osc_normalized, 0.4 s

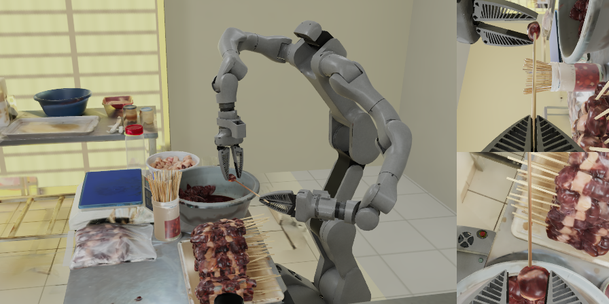R 419 203 235, -2 18 -98, 99 15 1, 41. L 384 404 225, 77 -64 -1, -1 1 -100, 2. Camera 968 1692 905, -32 -88 -34, -94 34 0

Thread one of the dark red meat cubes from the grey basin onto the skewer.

[-0.001, 0.003, 0.002, 0.002, 0.016, -0.001, 0.51, 0.000, 0.000, 0.000, 0.000, 0.000, 0.000, 1.00]
